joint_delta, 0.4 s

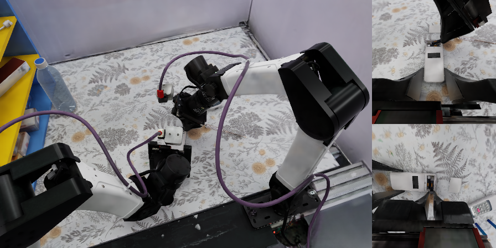R joints 20 94 52 -20 -26 -40, 302 -133 37, 22 55 -81, 93 -38 0, 9. L joints -74 113 44 38 -45 -23, 227 -72 22, 85 -38 -37, -41 -91 0, 55. Camera -137 3 702, 55 -17 -82, -31 -95 0

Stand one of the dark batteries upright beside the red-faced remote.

R522465592368523492491 L500500500500500500485
